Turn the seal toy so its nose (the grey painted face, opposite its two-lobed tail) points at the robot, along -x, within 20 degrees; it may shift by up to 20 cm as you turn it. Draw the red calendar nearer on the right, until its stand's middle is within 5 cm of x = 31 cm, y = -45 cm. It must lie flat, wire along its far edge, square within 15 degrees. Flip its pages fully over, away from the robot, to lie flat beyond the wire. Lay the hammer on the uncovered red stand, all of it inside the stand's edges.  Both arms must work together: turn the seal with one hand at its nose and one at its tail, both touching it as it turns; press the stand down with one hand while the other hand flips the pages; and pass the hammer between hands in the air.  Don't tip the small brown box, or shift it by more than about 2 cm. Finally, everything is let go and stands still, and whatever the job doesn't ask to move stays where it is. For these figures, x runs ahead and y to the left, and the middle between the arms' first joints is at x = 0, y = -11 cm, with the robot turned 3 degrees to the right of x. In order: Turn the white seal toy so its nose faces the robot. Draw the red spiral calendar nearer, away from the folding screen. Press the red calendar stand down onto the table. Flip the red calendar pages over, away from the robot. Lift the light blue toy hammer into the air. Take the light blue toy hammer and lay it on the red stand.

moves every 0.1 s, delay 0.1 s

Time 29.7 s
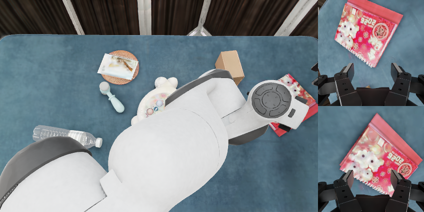C568 R638674346484598485463480409059e595580252 L592674321542585532454551427060e481573244

R518530500496520501500 L522530519504516501500
R515531499496520501500 L519530516504516500500
R512522500497515501500 L514523515503511500500
R510519501498513500500 L511522514502509499500
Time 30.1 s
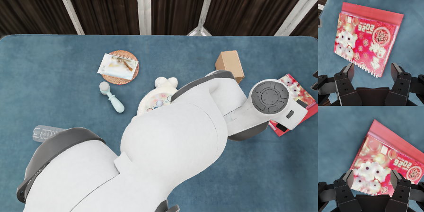C568 R642684345481597484450476416059e598587254 L596681323545584529444553436060e483581249

R509515501499512500500 L508520512502508499500
R508513501499511500500 L507520511502508498500
R508512500499510500500 L506519510502508498500
R508511500499509500500 L505518511502507498500
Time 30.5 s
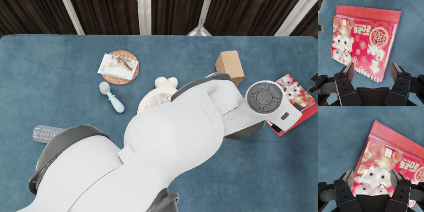C568 R643689345480597484445476420059e599591256 L598685323547584528440554441060e483585252

R508510500499509500500 L504516511502506498500
R507509500499509500500 L504514510502505498500
R507509500499509500500 L505513510501505498500
R507509500499508500500 L505513509501505499500
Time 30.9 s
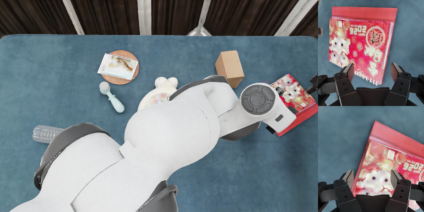C568 R644692345479597484441475423059e600593256 L598688324549583528437555445060e483588253

R507506501500507500500 L505511510501504499500
R506503501500506500500 L504509511500503499500
R506501501500505500500 L503507510
R505499500500505500500 L503506510
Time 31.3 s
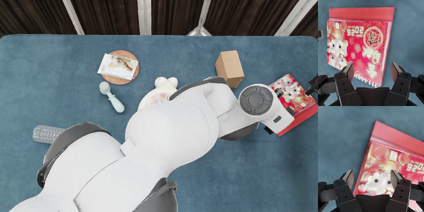C568 R644694345479597484439475425059e600594257 L598690324549583527436555447060e483589254

R505498500500505500500 L503505510
R505498499500505500500 L503505510
R505499499500504500500 L502505509
R503499499 L501505506
